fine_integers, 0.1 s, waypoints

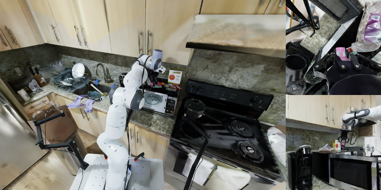R 626 -237 366, 14 7 -99, 91 39 15, 40. Camera -406 -220 956, 82 7 -57, 8 -100 0
62612,-23712,36599,16874,25527,2086,3987

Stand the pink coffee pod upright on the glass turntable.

62754,-23642,36589,16974,25510,2076,41
